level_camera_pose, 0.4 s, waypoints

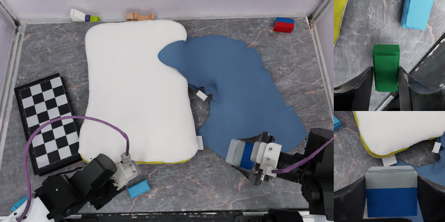R 169 680 130, -86 37 35, 28 -23 93, 63. L -184 830 49, 30 94 16, 55 -3 -83, 31. Camera 884, -1 94 34, 100 1 0
R542670283414537535528477593063 L454707262530594516555497417031

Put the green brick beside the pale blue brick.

R542670283414537535528477593023 L454713263527594518553501415000
